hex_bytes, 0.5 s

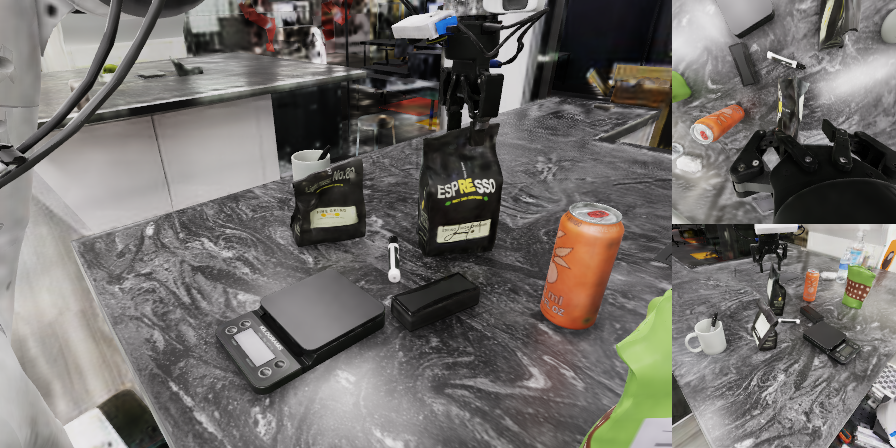R 195 199 659, 0 100 -5, -21 5 98, 71. Camera 388, -2 47 88, 100 3 0

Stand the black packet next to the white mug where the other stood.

88C8126437E58047DE349
